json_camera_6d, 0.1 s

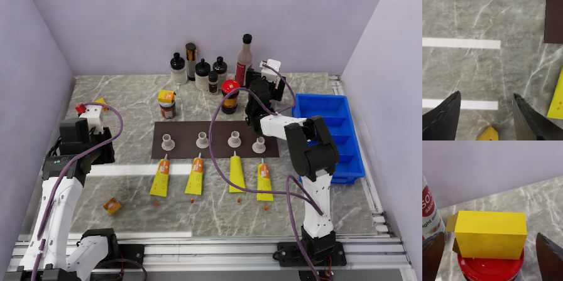R 206 -222 1075, 37 -78 51, 93 30 -22, 80. L -322 30 886, -3 -26 97, 100 -5 2, 48. Camera 957, 0 -53 -85
{"right": {"position": [0.206, -0.222, 1.075], "rotation": [-0.016, -0.552, -0.833, 0.930, 0.297, -0.215], "gripper": 0.080}, "left": {"position": [-0.322, 0.030, 0.886], "rotation": [-0.040, -0.965, -0.259, 0.999, -0.048, 0.021], "gripper": 0.048}}

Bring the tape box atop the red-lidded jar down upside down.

{"right": {"position": [0.208, -0.226, 1.071], "rotation": [-0.004, -0.528, -0.850, 0.927, 0.317, -0.201], "gripper": 0.080}, "left": {"position": [-0.322, 0.030, 0.886], "rotation": [-0.041, -0.965, -0.259, 0.999, -0.048, 0.021], "gripper": 0.048}}
